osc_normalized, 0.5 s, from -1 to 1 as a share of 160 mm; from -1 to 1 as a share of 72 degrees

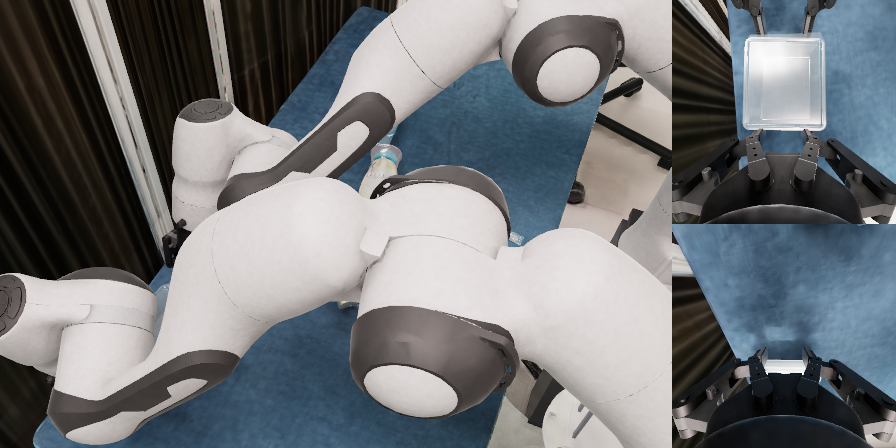R 674 137 36, 4 28 -96, -99 13 0, 55. L 695 298 38, -3 -28 -96, -99 13 0, 55. Camera 244 584 942, 25 -57 -78, -92 -40 0

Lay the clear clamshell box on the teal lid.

[-0.060, -0.387, 0.339, 0.000, 0.001, 0.010, -0.29, -0.079, -0.384, 0.333, -0.001, 0.000, 0.019, -0.29]
